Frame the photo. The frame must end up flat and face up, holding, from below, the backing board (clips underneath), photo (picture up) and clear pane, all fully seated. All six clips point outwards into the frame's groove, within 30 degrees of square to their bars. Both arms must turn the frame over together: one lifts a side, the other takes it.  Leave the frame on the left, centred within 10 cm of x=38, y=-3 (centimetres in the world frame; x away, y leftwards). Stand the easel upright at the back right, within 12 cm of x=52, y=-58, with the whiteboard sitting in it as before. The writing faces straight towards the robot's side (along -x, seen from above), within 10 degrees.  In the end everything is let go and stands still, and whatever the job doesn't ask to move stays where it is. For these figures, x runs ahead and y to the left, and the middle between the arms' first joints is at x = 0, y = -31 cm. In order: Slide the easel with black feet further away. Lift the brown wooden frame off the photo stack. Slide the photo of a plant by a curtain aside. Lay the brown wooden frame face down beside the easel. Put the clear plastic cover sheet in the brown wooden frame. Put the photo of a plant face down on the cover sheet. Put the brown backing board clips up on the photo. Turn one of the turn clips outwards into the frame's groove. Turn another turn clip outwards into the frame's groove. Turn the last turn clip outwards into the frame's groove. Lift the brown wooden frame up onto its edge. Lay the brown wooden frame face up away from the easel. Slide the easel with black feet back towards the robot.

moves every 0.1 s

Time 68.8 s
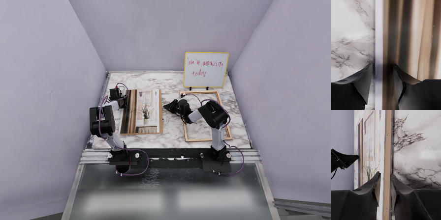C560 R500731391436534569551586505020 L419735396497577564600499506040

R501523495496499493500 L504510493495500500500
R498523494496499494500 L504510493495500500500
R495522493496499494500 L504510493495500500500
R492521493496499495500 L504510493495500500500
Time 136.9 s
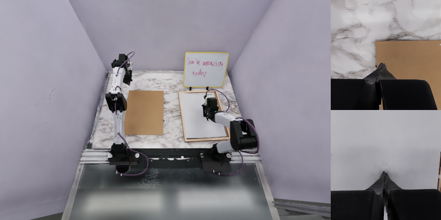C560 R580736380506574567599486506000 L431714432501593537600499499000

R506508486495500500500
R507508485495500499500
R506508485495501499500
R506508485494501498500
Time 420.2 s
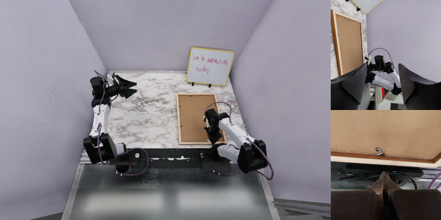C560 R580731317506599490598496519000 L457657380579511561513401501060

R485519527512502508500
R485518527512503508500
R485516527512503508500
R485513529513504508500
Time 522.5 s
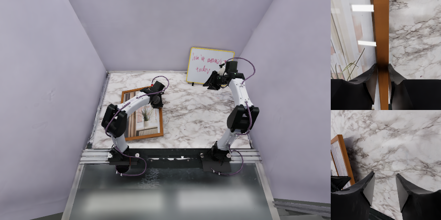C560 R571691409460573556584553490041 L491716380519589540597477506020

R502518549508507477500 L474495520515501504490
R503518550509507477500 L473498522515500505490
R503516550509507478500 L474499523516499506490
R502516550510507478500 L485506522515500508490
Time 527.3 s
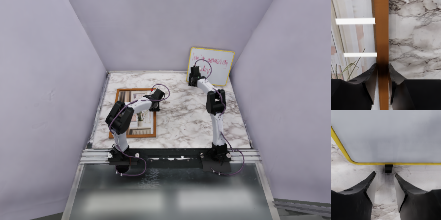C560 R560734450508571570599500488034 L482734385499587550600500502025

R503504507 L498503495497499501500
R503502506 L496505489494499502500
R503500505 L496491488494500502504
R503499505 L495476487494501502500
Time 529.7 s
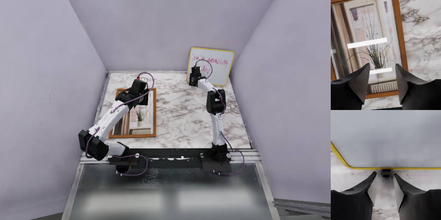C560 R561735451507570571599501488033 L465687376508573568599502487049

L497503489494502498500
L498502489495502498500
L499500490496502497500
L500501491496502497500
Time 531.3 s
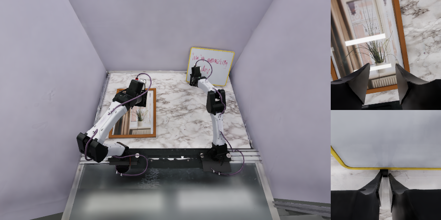C560 R562735452508570571599500488013 L463687372511576564599500484049

L500497502
L500497502
L500497502
L500497502
L500498502
L500498501
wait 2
R498497497500499500490
R497493495501498500490
R496491491
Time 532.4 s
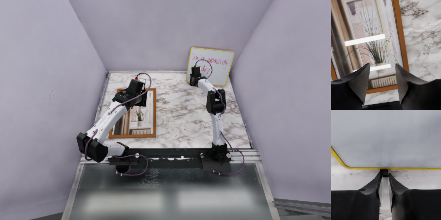C560 R562735451508570571599500489013 L463687372511575565599499484049

R496490487502497500490
R496490482501496500490
R495491477500496500490
R494491474500496501490
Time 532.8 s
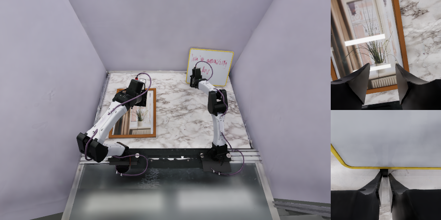C560 R562735447505569572600500493013 L463687372511575565599499484049

R492491473500496500490
R491491473499496500490
R490491473499496500490
R490492472499496500490
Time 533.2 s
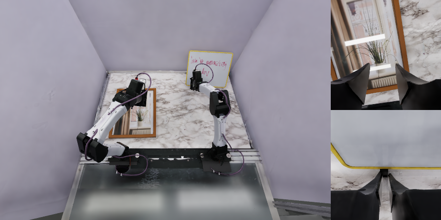C560 R561735441503569572600500496013 L463687372511575565599499484049

R490492470499496500490
R489492470499496500490
R490492470499496500490
R490492471499497500490
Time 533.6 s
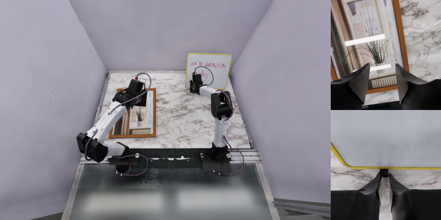C560 R559735434500569572600500500013 L463687373511575565599500484049

R490492471499497500490
R490492471499497500490
R491492472
R493492478500498500490
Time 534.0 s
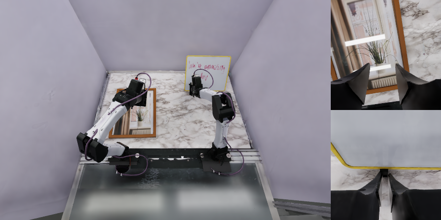C560 R557735427498570572600500503013 L463687373511575565599500484049

R494494482
R495496484
R495497484
R495498484499500500490
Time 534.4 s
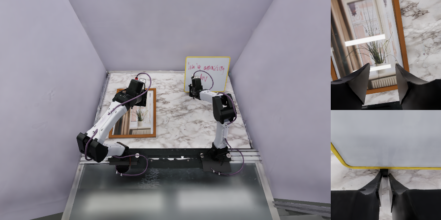C560 R556735425497569572600500505013 L463687373511575565599500484049

R495500484
R496501483
R496502482497500500490
R496502484497500500490
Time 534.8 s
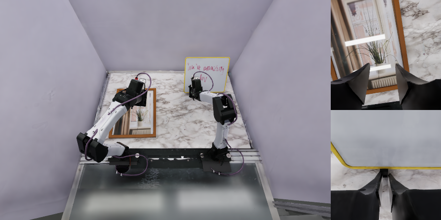C560 R556735423496568573600500505013 L463687373511575565599500484049

R497502486497500500490
R497502486497500500490
R497503486497500500490
R497502487496500500490
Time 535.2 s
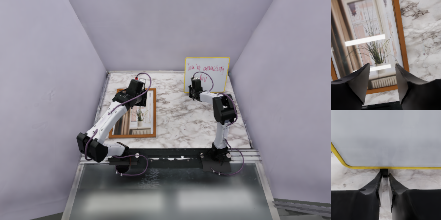C560 R556735423496568573600500505013 L463687373511575565599500484049

R497503487496500500490
R497502488496500500490
R498502489496501500490
R500502492497501500490
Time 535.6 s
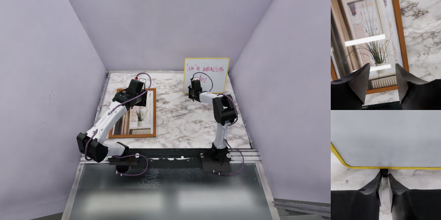C560 R554735421496569573600500506013 L463687373511575565599500484049

R501502494
R503503496
R503503497
R503503498
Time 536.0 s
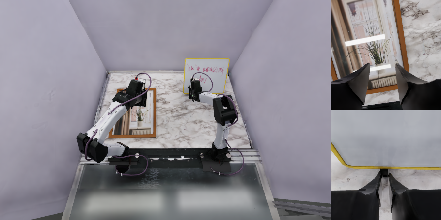C560 R554735420496569572600501505013 L463687373511575565599500484049

R503503498
R503503499
R503503499
R503503499
R502502499
R502502499
R502502499
R502502499
R501502499
R500502499
R500502499
R500502499
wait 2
R500501500499500500518 L495495500502499500500
R500501500499500500518 L490489501505499500500
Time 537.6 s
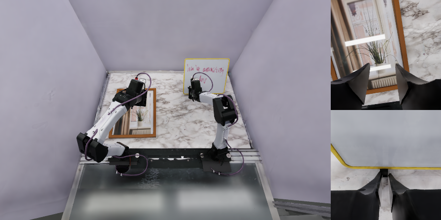C560 R554736419496571570600501505021 L463686373511575565599499485049

R501494487500500499521 L486484500507498500500
R501479483505499499506 L482481501508497500500
R501474489508499499500 L486487501506498501500
R501465487511499499505 L487491501505499502500
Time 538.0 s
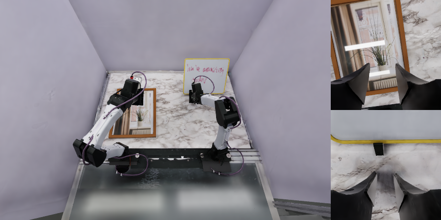C560 R556737409497576564600502503034 L459681372510570571599498487049

R499456491515498499505 L488493502504499502500
R500451486517498498500 L487492502504499502500
R502444488520499498505 L486491501505499501500
R504442490522500498505 L486490501505499501500
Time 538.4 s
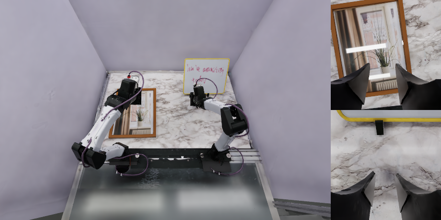C560 R557729398496573568600502504040 L456677373509566574599499489049

R507445489522500498500 L487490501505499501500
R508447489522501498505 L488491501505499501500
R508446489523501498500 L489492501505500501500
R507446491523501498500 L489492501505500501500
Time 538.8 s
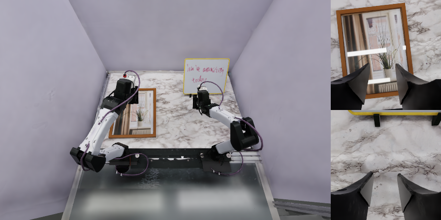C560 R560719389497565576600501503046 L452673373507562578600499492049

R508446490523501498500 L488492501505500501500
R509447489522501497500 L489493501504500501500
R510451488520501497500 L491494502503500501500
R507462495516501496500 L495498502
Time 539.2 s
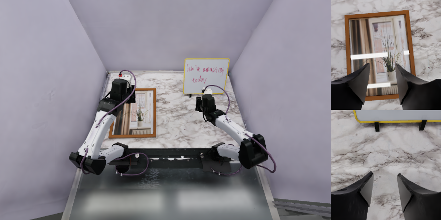C560 R562708381497554584600502503046 L449670373504558582600500495049

R506466498515500496500 L496498502502502501500
R504470500513500496500 L496497501502502500500
R503470499513499496500 L496496501
R502467501514499497500 L497497501502501500500
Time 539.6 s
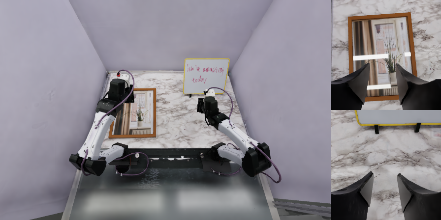C560 R563703378496549587600503503046 L447669373503556583600500496049

R502468503514499497500 L499499501
R502473504512500497500 L499499502
R502475504511500496500 L499499502
R501475504511500496500 L498499502502502500500
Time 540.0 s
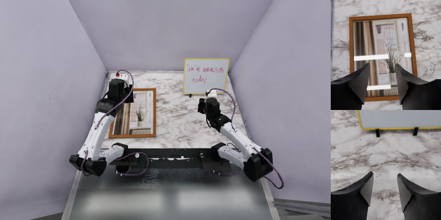C560 R564700376496545589600503503046 L446668373503556583600500497049

R502475504512500497500 L499498502
R502475505512500497500 L499498501
R502477507511500497500
R501478509510500496500 L501502502
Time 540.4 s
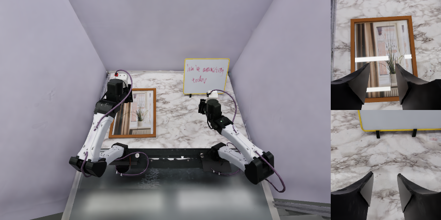C560 R564698374496543590600504503046 L445667372503554584600500497049

R500480510509499496500 L502503502
R500480510509499496500 L502503502
R500480510509500496500 L501503502
R499480510509500497500 L501503502
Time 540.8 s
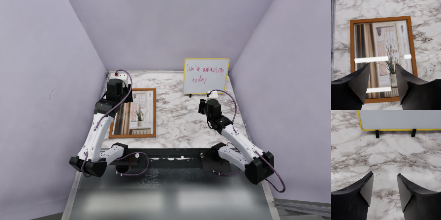C560 R564698374496543590600502503046 L445667373504553584600500495049

R499480510509500498500 L501504501
R499480510509500499500 L501504501
R498482510508500501500 L500504500
R498485508507500502500 L500505500
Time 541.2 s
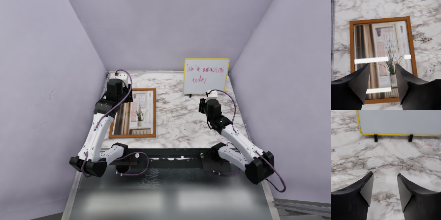C560 R565696376497539592600499504046 L446666373505553585600500494049

R497489505505500502500 L500505500
R498492503503500502500 L500504500
R499496501 L500503500
hold
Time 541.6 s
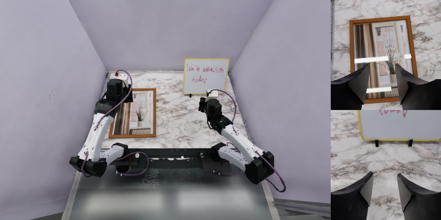C560 R564694377497535594600500503046 L446667373505554584600500494049

hold
hold
hold
hold
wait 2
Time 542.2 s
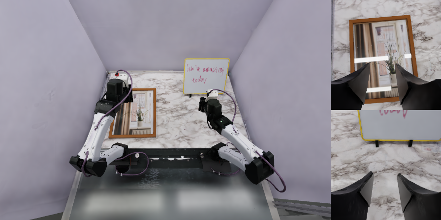C560 R564693377497535594600500503046 L446667373505554584600500494049

hold
hold
hold
hold
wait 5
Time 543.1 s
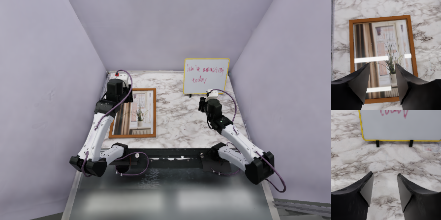C560 R564693377496535594600500504046 L446667373505554584600500494049

done
